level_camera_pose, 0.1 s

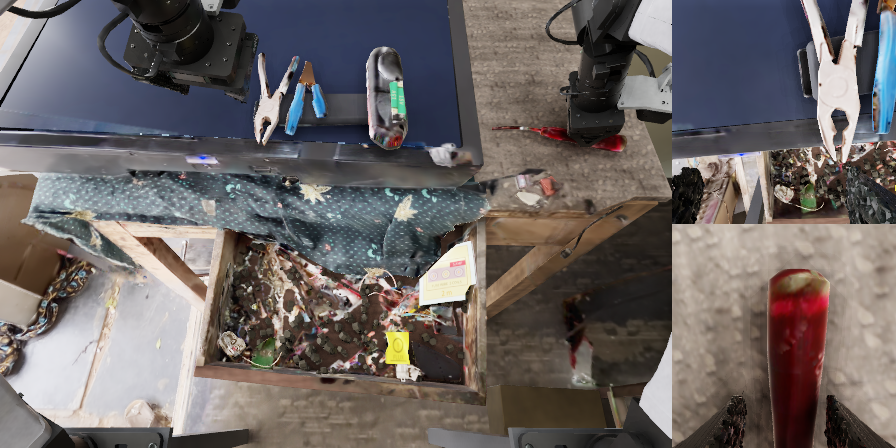R 410 527 426, 38 93 4, -16 11 -98, 41. L -140 344 341, 1 96 26, 99 3 -16, 70. Camera 557, 0 90 44, 100 0 0
R602632356538593504484511402041 L465586335501596526599503484070

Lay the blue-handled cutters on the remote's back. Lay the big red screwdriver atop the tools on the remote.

R604635355539592501483509402042 L461585336504596529598502482071
